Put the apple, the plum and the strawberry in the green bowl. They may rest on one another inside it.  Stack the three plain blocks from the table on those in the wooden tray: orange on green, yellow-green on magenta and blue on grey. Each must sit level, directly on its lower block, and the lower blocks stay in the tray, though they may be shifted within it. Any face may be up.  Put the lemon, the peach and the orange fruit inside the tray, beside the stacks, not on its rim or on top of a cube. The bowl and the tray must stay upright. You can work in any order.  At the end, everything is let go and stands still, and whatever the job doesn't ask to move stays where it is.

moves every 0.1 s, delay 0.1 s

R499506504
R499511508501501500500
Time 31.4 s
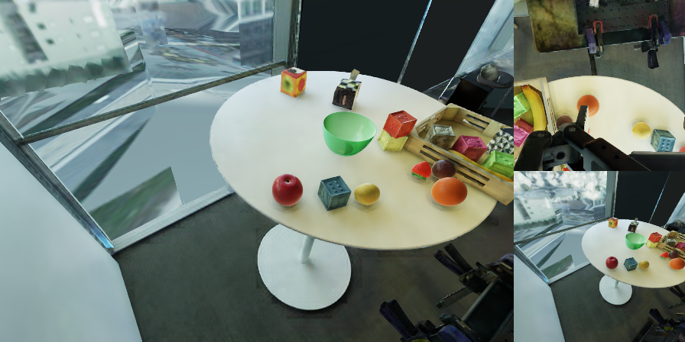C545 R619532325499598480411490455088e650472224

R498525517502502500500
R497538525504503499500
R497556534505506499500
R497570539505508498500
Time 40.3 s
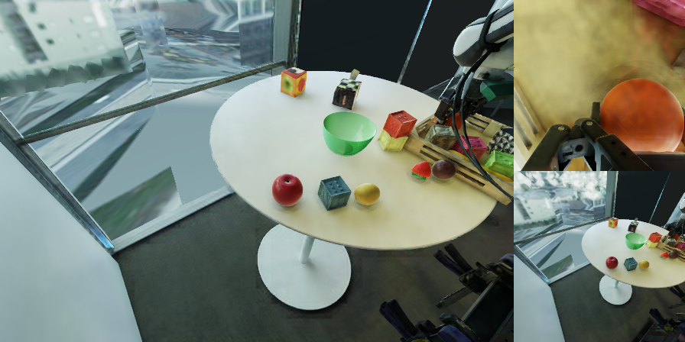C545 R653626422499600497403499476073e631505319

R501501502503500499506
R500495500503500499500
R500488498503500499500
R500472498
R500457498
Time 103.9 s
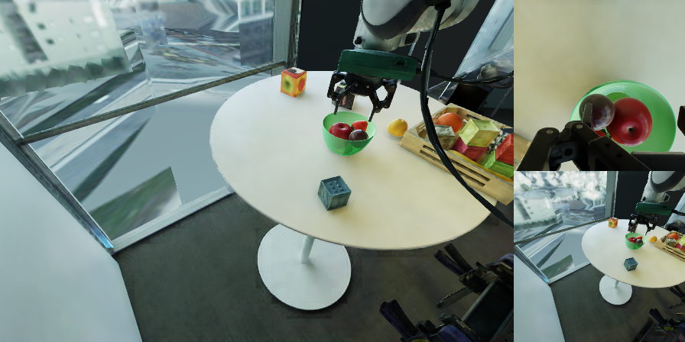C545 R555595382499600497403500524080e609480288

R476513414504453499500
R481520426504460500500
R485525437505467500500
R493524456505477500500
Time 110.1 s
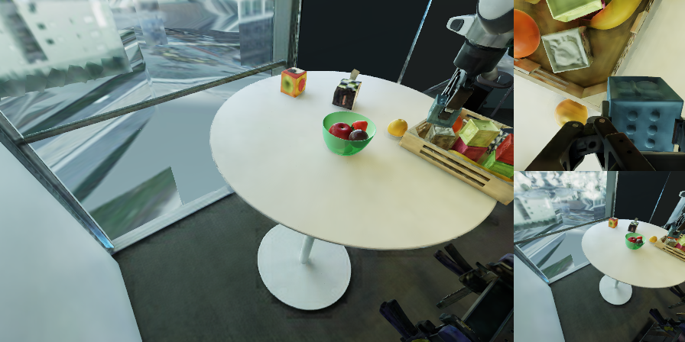C545 R624593396503600503457504410050e627475287

R546502537496482503490
R531502529497487504490
R520501523497490504490
R508501515497493504490
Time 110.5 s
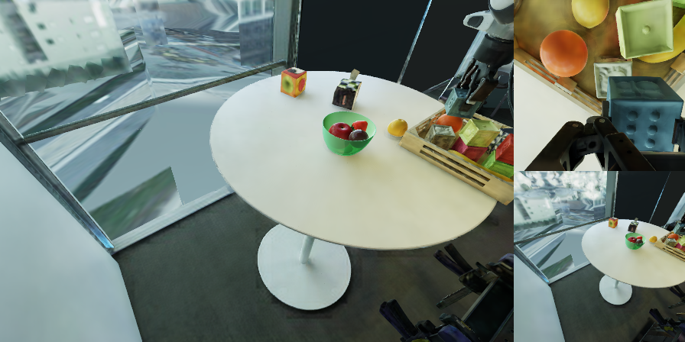C545 R638594404503600502469503405050e630479294

R500500509498495504490
R496499506498496504490
R496499503498496504490
R496499503498497504490
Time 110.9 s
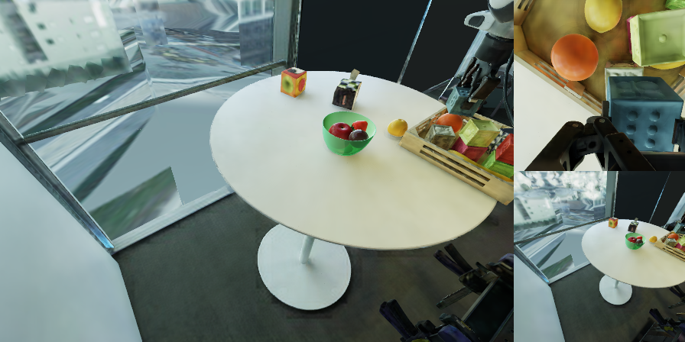C545 R639594406504600502470503405050e630481296

R495499502498497504490
R497499502498498504490
R498500502499498503490
hold
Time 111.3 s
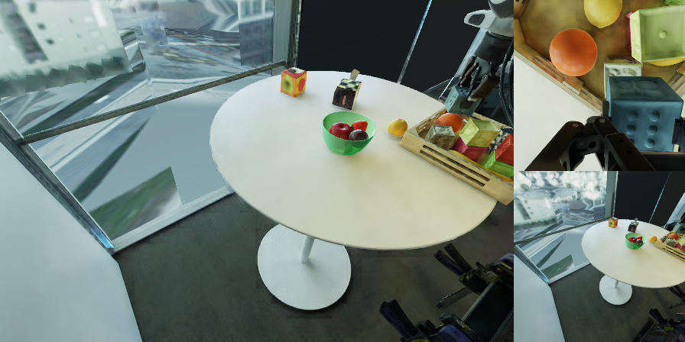C545 R638594406500600500472500404050e631481297

hold
hold
hold
hold
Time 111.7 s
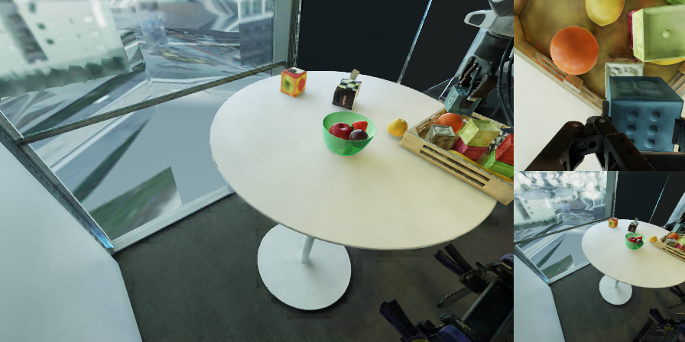C545 R638594407499600500473500404050e631482297

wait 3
R501506500
R501513501
R501529502
R501542504
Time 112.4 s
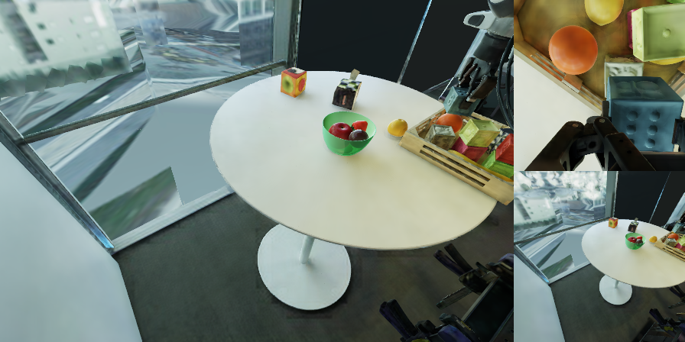C545 R638596406499600499473499404050e631483299

R501545505
R501542505
R501533504
R501524504
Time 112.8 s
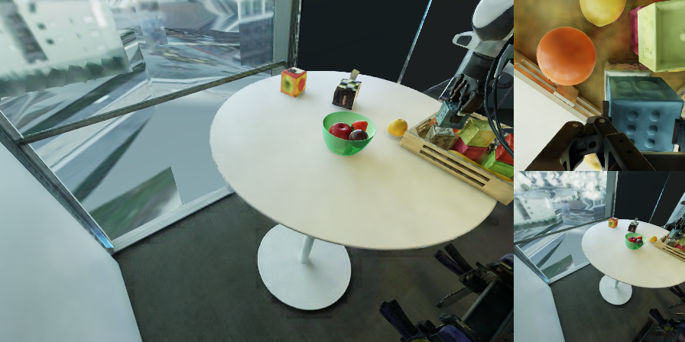C545 R638608407499600497473497404050e631486303

R501513503503499499490
R500506503503499499490
R500502502503499499527
R500501501503499499527
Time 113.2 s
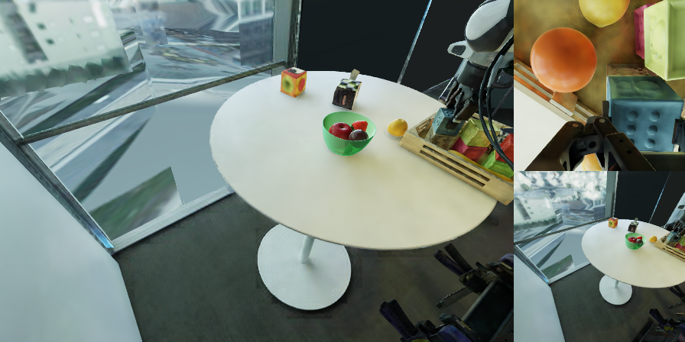C545 R638611407499600497473497404050e631488305

R500501500503499499527
R500500499503499499520
R500495497503499499511
R500489495
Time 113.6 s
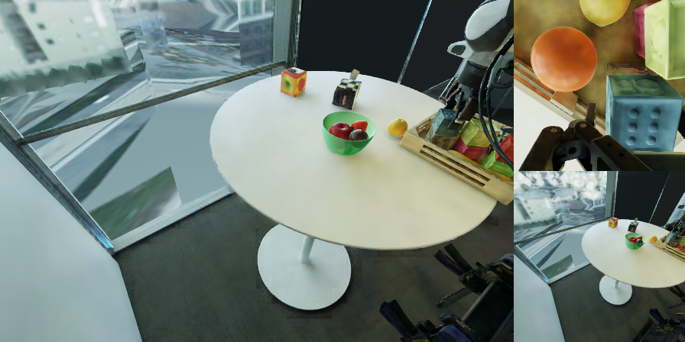C545 R638611407499600497473497404077e631487304

R499476496503500499500
R497464497502501499500
R484461504502513499507
R470461511501525499507
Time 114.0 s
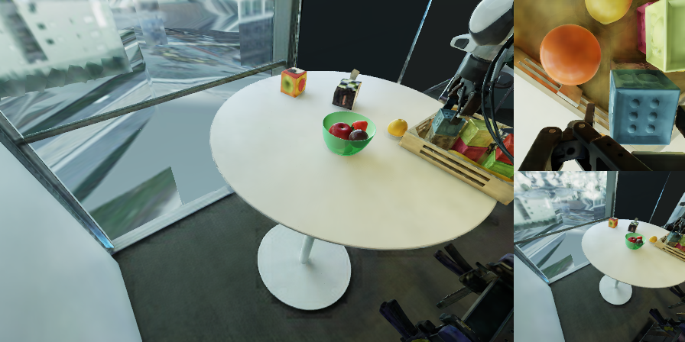C545 R637604408499600500471499404078e630486303

R459473519500536499505
R454485523499541498500
R455500525499544498500
R459513527499545498500
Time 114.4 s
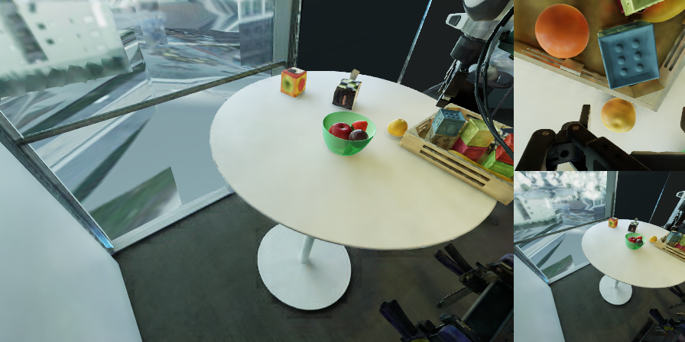C545 R624596413498600500439499421083e626486302

R467526526499542497500
R473534524499538497500
R483533519499529497500
R490528516500521497500
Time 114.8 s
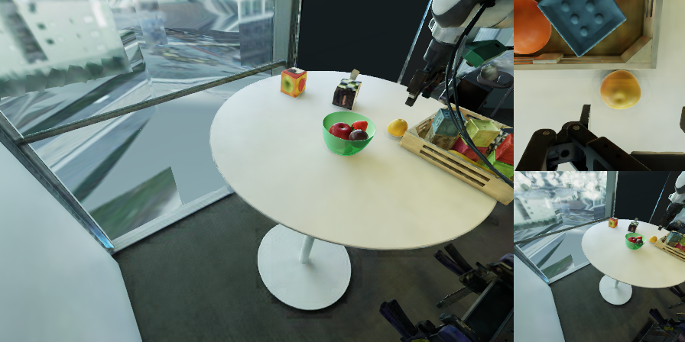C545 R613604418498600499414497448083e621491307

R498517513501513497500
R501507510502509497500
R502502509502506497500
R502499507502504497500
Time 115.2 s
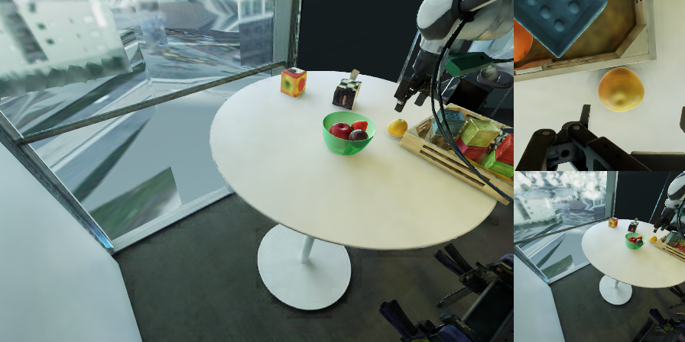C545 R612608420498600498410497456083e620495310

R501500506502503497500
R501501504502503497500
R500502503501502498500
R500502503
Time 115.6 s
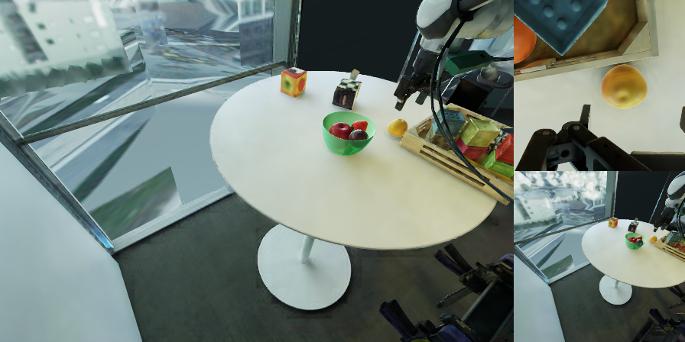C545 R612607421499600499409499458083e619495310

R501502503
R502501503
R502501502
hold
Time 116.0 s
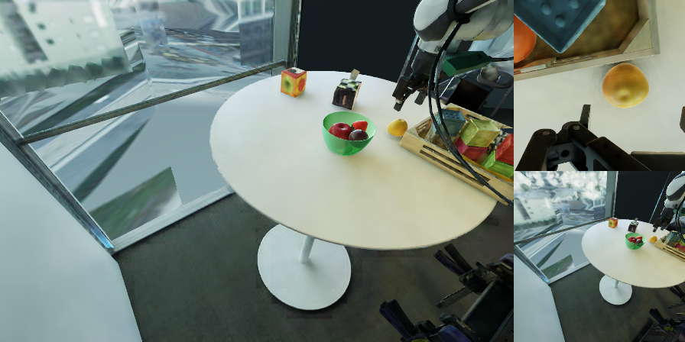C545 R613608421500600499409500459083e618496311

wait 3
R499507500
R499515502
R499533502
R499548503
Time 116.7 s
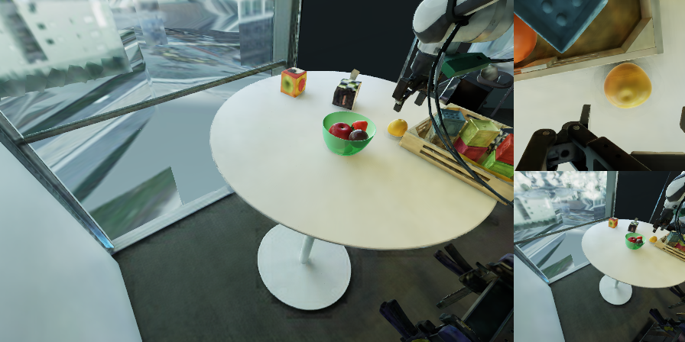C545 R613611422500600500409500459083e618498312

R498554502
R498553501
R497540502
R497527502
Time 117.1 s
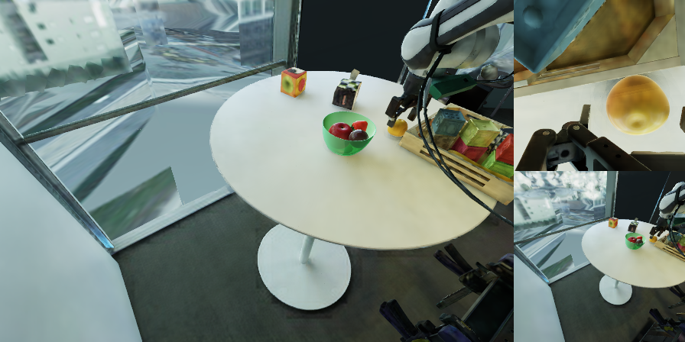C545 R613627422502600499409501460083e616503316

R497512503
R497503503
R497499502501499502460
R498498500501499502460
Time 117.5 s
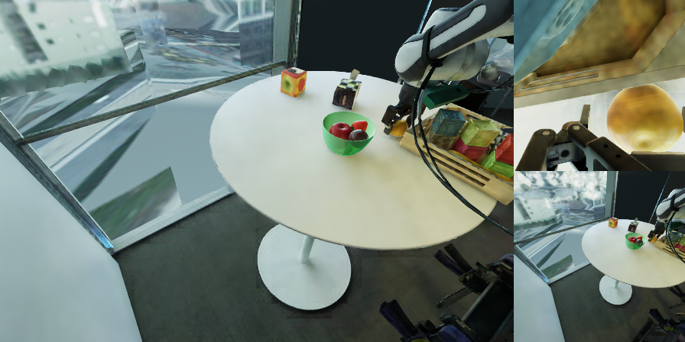C545 R613630422502600500409502460081e616506318

R498498498500499502460
R498499496500499502460
R498499495499499502460
R498499494499499502460
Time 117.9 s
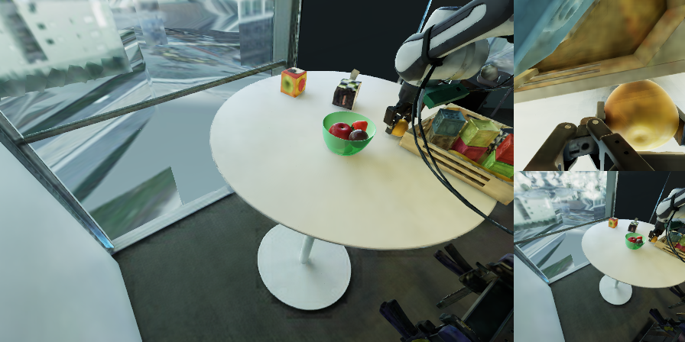C545 R613630423502600500409502460059e616506318

R499492492499499502460
R499485491499499502460
R499471491
R499456490
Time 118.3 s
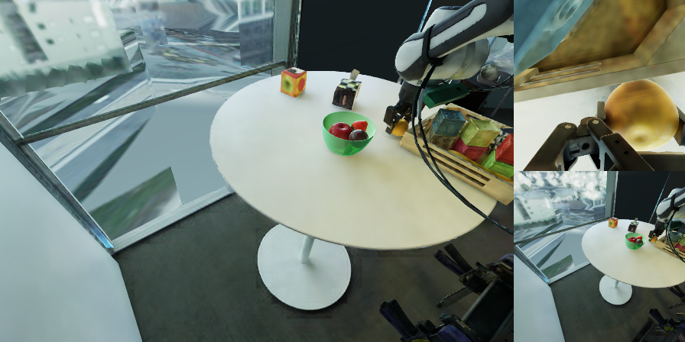C545 R613628423502600501409502460059e616505317

R503437489499505502490
R508423487498511501490
R522417486497523501490
R533417485496533501490
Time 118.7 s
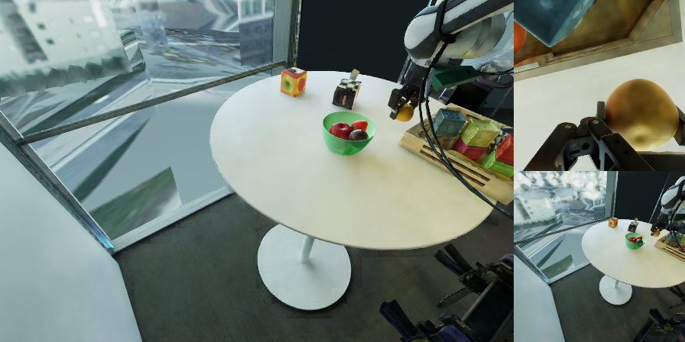C545 R614611425500600503405501469059e618499313

R547436484496540500490
R557456485497543500490
R562478486497544500490
R563492486497545501490
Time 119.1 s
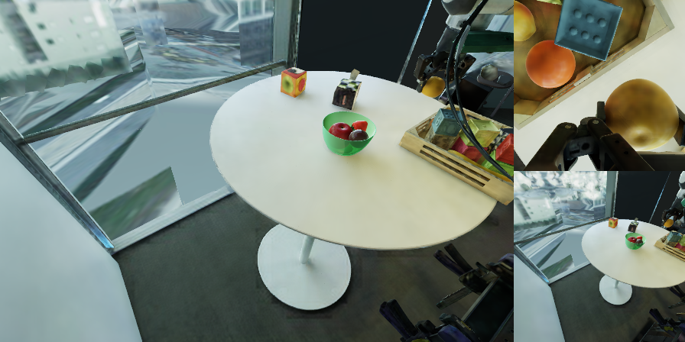C545 R630594425501600503400501510059e621492308

R564501486496545502490
R565505487497545502490
R566512488497544502490
R566518490497543502490
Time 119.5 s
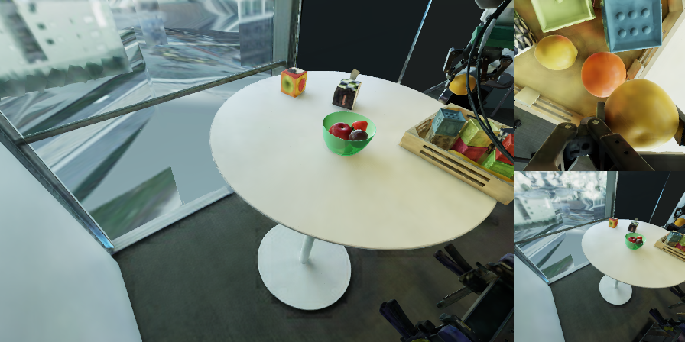C545 R651594424502600503415500553059e625493309

R556525492497537502490
R547529495497531502490
R532527498498522501490
R521523501498515501490
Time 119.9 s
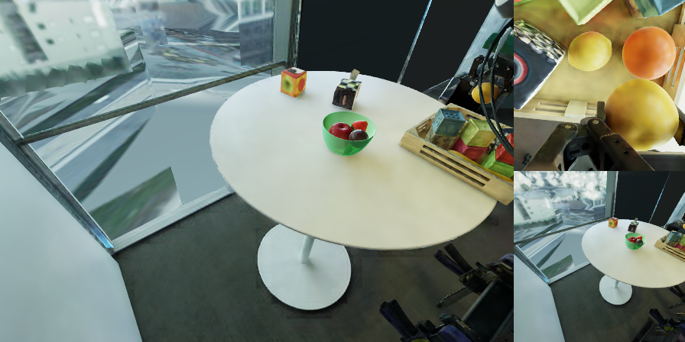C545 R667601422501600501438500578059e629496312

R510514502499508501490
R504506503500505501490
R502501502
R501499501
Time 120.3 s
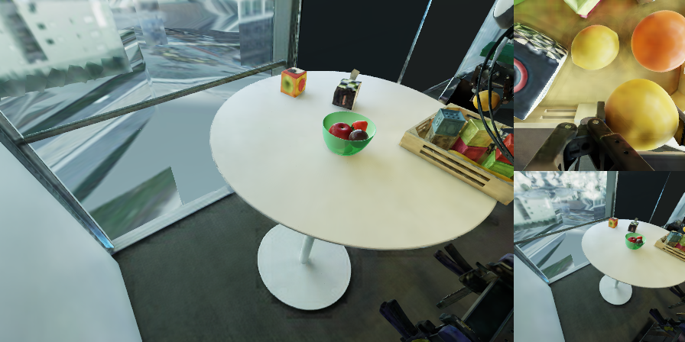C545 R669605422500600500443500582059e630499315

R502499500
R502499499
R502499499
hold
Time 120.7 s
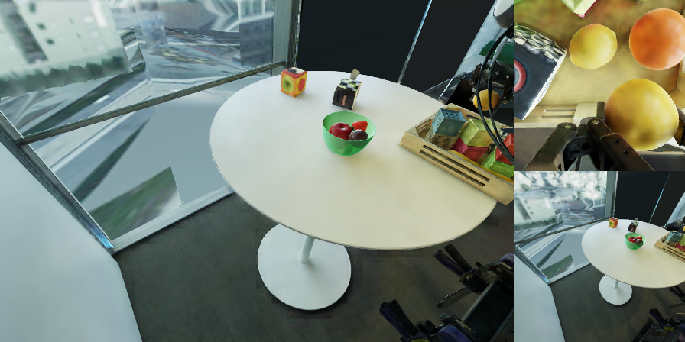C545 R670605422500600500444500583059e630499315

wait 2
R498500499
R497500499
R497500499
R499506501
R501512503
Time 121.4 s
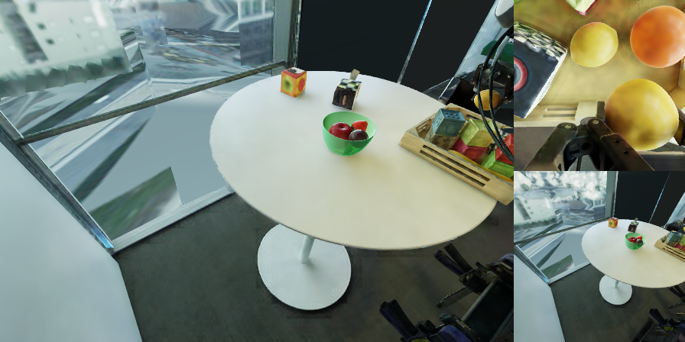C545 R670605422500600500444500583059e630499315

R503526504
R505539506
R505548506
R505553507
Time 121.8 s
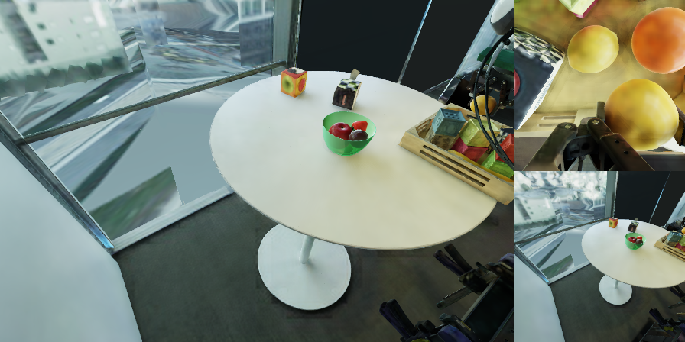C545 R670613422499600499445500583059e631503317

R504545506
R504535506501498498490
R504524507501497499490
R503516507502497499490
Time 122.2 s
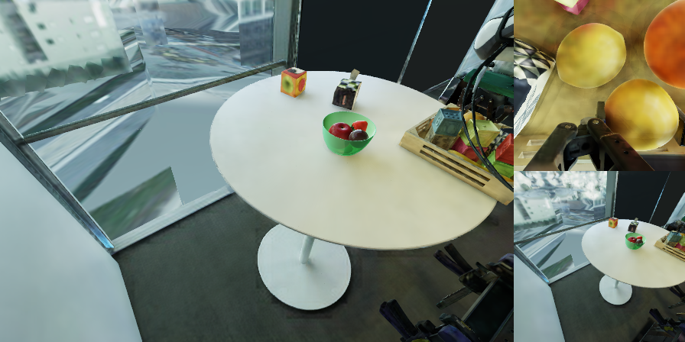C545 R670625422500600498445502584059e631508321

R503509507502497499490
R503505506502497499490
R503502504502497500514
R502501502502498500512
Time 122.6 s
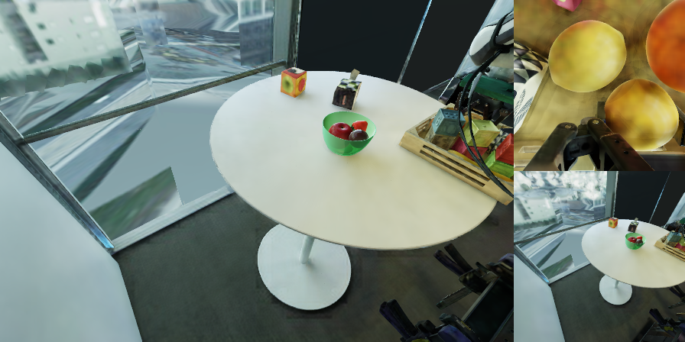C545 R670627423500600498445502584059e631510322

R502500501502498500512
R502500499501497500505
R501494497
R500488495
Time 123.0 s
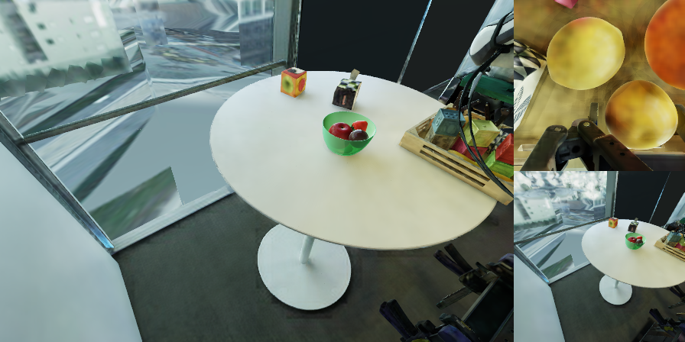C545 R671627423500600499445501584071e631510322

R500471495
R500455495
R501436494500498500519
R501422490499498499519
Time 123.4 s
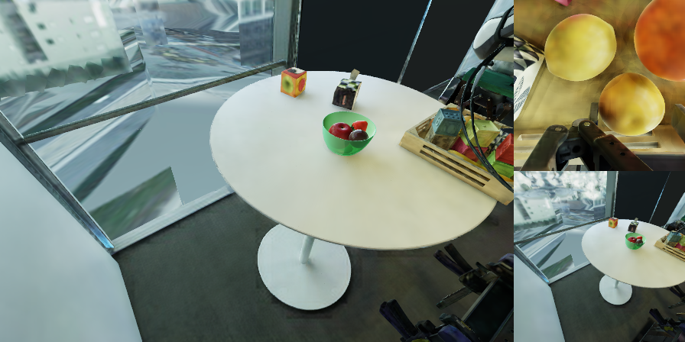C545 R670619426499600502445498584072e631506320

R501422489498498499516
R499427488497498499507
R499446487497499498500
R500462487496499498500
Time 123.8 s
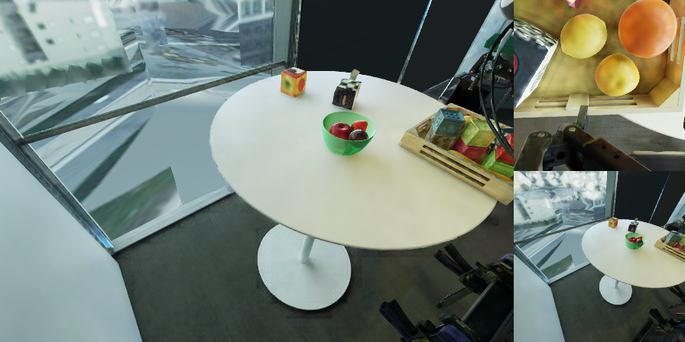C545 R671597426498600503444496582088e632499315

R501481487496500497500
R501492488496500497500
R501498489496501497500
R501499489496501497500
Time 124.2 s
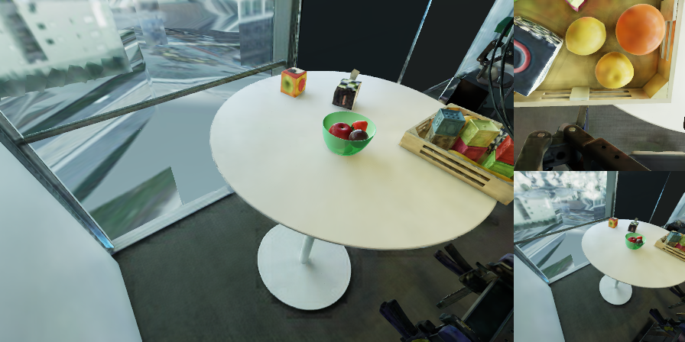C545 R670593426497600503443496582088e632496313

R501499489496501497500
R502499490496500497500
R501499492497500497500
R501499494
R500499496
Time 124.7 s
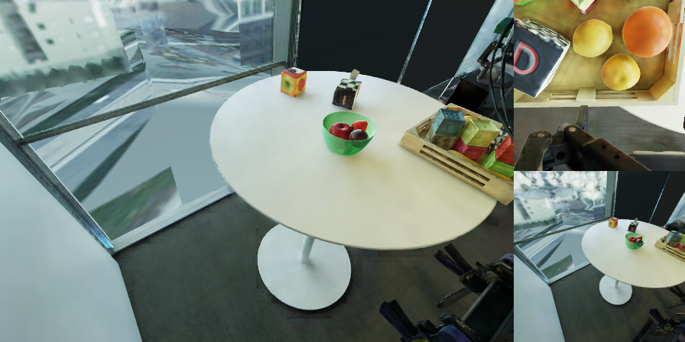C545 R671592424500600500443500582088e631496313

R500500497
R500501498
R500501498
hold
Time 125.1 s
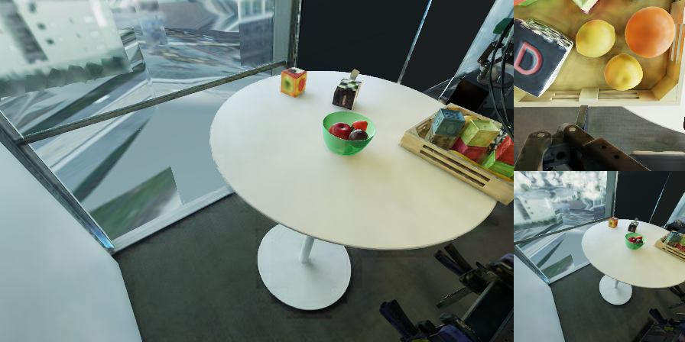C545 R671592423501600499443501582088e631496313

hold
hold
hold
hold
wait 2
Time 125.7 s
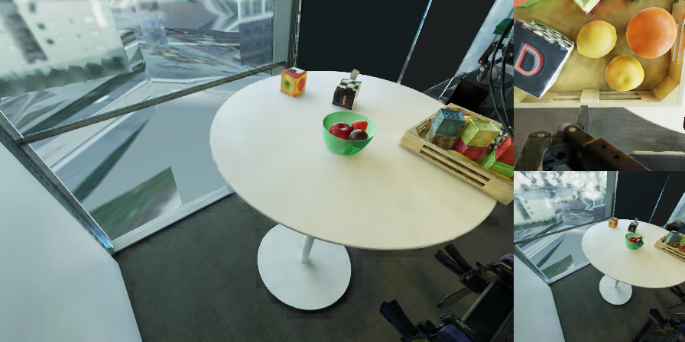C545 R671592423501600499444501583088e631496313

hold
hold
hold
hold
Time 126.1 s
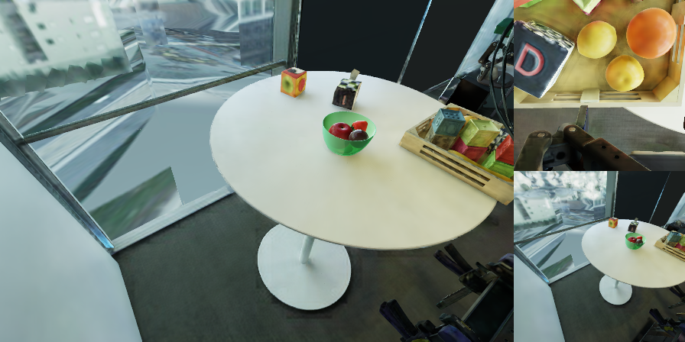C545 R671592423501600499444501583088e631496312

hold
hold
hold
hold
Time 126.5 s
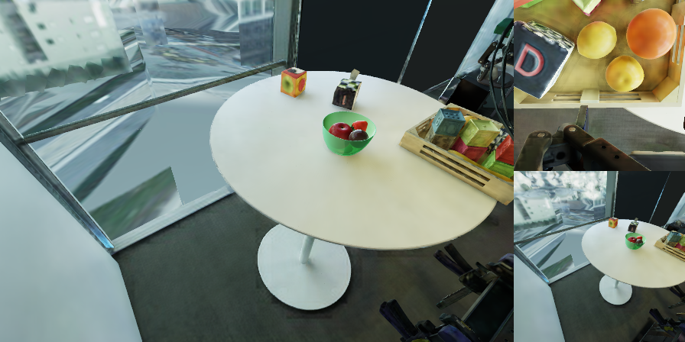C545 R671592423501600499444501583088e631496312

done
